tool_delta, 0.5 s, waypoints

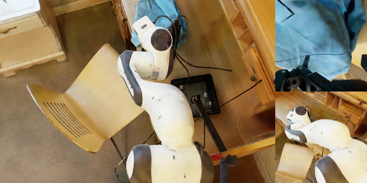R 31 1186 538, -13 90 42, -16 40 -90, 88. Camera 1265, 0 97 25, 100 0 0

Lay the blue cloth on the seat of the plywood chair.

R504494526502502499499
